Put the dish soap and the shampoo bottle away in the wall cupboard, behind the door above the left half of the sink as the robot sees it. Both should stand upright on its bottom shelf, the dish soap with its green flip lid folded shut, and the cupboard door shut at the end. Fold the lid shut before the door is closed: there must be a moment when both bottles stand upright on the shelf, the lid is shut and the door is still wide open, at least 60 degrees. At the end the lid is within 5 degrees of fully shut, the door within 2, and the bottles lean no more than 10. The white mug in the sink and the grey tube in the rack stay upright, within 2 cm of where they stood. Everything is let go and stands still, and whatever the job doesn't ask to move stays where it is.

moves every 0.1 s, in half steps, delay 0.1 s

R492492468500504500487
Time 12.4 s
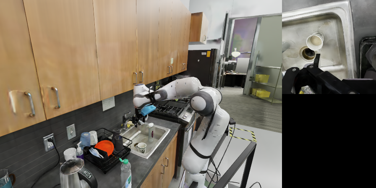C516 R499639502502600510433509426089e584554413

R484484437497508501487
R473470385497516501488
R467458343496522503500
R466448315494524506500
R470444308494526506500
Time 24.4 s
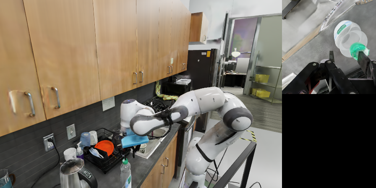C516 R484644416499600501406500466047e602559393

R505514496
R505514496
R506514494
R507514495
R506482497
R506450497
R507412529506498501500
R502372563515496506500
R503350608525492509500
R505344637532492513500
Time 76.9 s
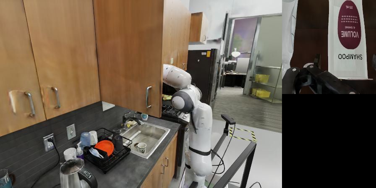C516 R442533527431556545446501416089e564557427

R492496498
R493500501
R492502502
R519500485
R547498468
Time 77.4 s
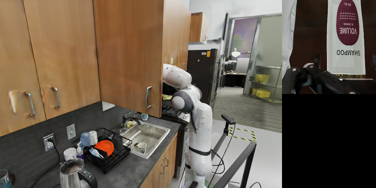C516 R442532527430556545446501416089e566556427

R585498444
R618500421
R639500396496496507500
R646502381496494507500
R646502365500496509500
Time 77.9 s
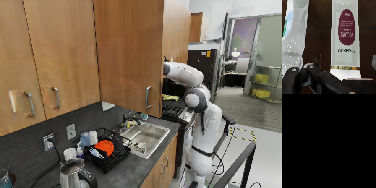C516 R459528517431556547445502417089e583555422

R645504358501498510500
R644504353503500511500
R644504353506502510500e665558405
R644502357507504508500e651570402
R643502362507506508500
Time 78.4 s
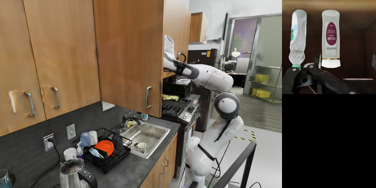C516 R483522492427550546446499416089e613561411

R643502366509508509500
R641502370509508509500
R640502371509508509500
R639500373509508509500
R638498375508510511500
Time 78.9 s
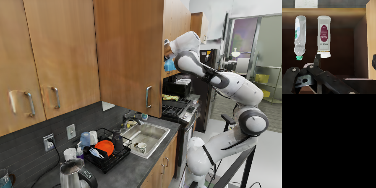C516 R508516467424544549446500416089e632575398

R637498378508510511500
R634498379508510511500
R633498381508510511500
R615498371509516512500e531592419
R599496360508524514500e512584406
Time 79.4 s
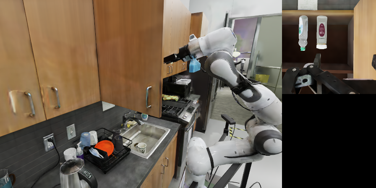C516 R534512442423536553444501417089e642590387

R556500346510536515500
R518502337510548515500
R485508351509552512500
R469508369509554512500
R472506410506546510500
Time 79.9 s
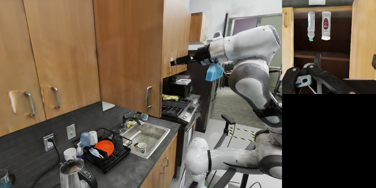C516 R539511410436526572426502433089e639600370

R481502435504536509500
R496502470501520507500
R504502489499508506500
R508504502497502505500
R506506506495500504500
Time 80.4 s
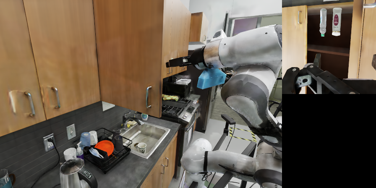C516 R536510401447522582417503445089e630601358

R503508506495500504500
R502508505
R501508503
R501506503
R501506503
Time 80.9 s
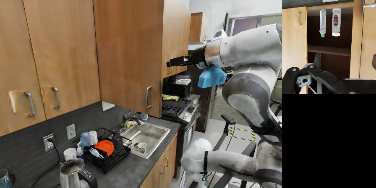C516 R536511402446523581417501445089e630601358

R501506503
R503506504
R503504504
hold
hold
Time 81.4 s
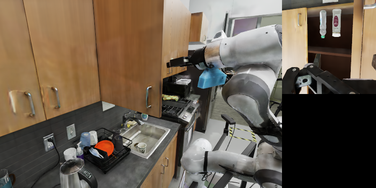C516 R536512402447523581417500445089e630601358

hold
hold
R497496501
R497496501
hold
hold
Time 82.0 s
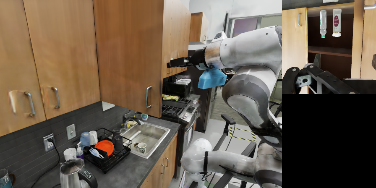C516 R536512402446523581417500445089e630602358

hold
hold
R480500512
R463500523
R435500540
R415498552
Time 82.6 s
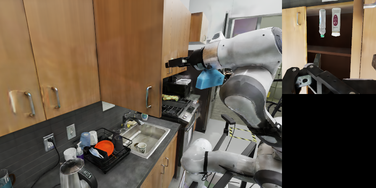C516 R533512404446522581417500444089e629601358

R425496559
R440496561
R473494554
R500492546
R519492544498502499500
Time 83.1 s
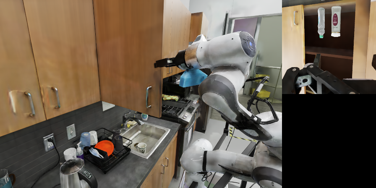C516 R525512415447523582416499445089e627598357

R528492545
R543494567501504494500
R557496588502506492500
R570498618502510492500
R578498638502512492500
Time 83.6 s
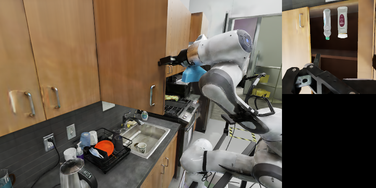C516 R533511428449525582415497448089e628598359

R572500653502512492500
R564502658501512489500
R549502661501512489500
R534498664500512488500
R513494669500512488500
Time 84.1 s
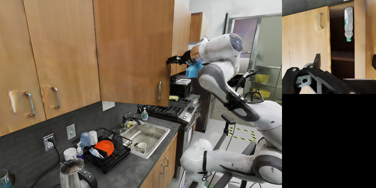C516 R548513457456527585411495455089e630595363

R501492674499512486500
R488490678499512486500
R477490681497514485500
R463488680500510487500
R455482680502508488500
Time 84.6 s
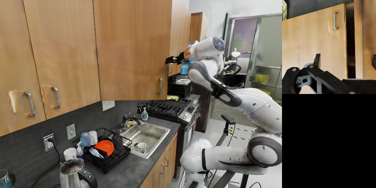C516 R549514489461530587408495461089e627584371

R444478679507504488500
R433476678508500489500
R417474673508496489500
R403474670508494489500
R386474663510492490500
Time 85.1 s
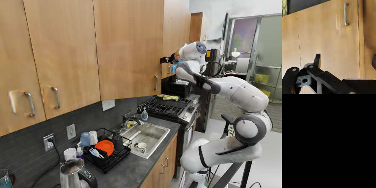C516 R543515520461527588408494461089e619570385

R372474660510492490500
R361474652511490488500
R353474645511490488500
R348474629510490490500
R348474613509490491500
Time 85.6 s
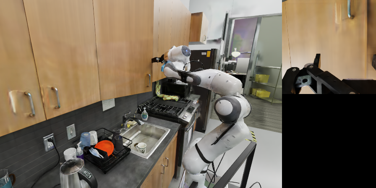C516 R528515548457523587410495457089e608559404

R355474594511490492500
R364474579511490492500
R376476560512490491500
R385478544510490490500
R392478528507492490500
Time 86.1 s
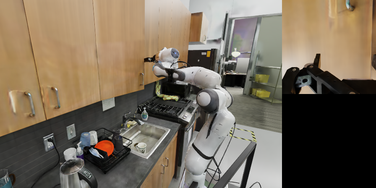C516 R515514564454519587411495454089e595555418

R395480518506492489500
R399480509506492489500
R403482507506494489500
R404484505506494489500
R404486505506494489500
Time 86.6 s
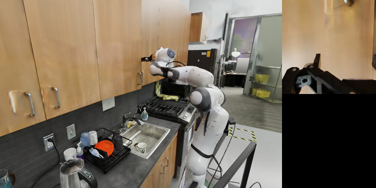C516 R510513568454519587411495454089e589555423

R405488503506494489500
R406488501506492489500
R407488500506492489500
R408488498506492489500
R412490495506494489500
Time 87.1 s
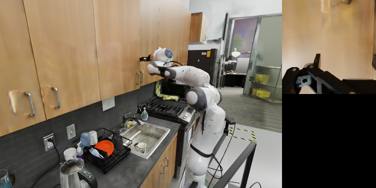C516 R507513570454518587411495454089e585555425

R416490491506494489500
R420490488504494489500
R423490488504494489500
R425490487504494489500
R425492487504494489500
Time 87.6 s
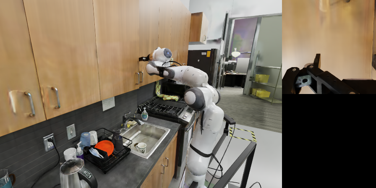C516 R505512570454518587411496454089e583555426

R432494491503494490500
R451496494502496492500
R476494498
R500494500
hold
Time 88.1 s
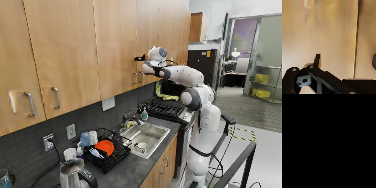C516 R496511569453519586413501452089e580555427

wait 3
R516496475
R531490446
R550484411
R570482383
R576488382
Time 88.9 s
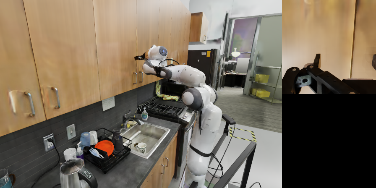C516 R499508564453518587412502452089e583555424

R569496390
R550508420
R531518446
R518522467
R513520475
